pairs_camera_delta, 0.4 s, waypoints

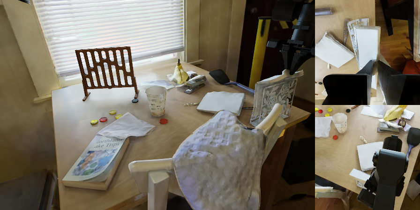R 423 -108 643, -13 92 37, 38 39 -84, 7. Camera 440, -8 -88 -48

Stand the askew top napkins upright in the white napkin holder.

position x=-1 y=+5 z=+6 rotation rx=-2.9 ry=+0.4 rz=-1.0 grip=-7
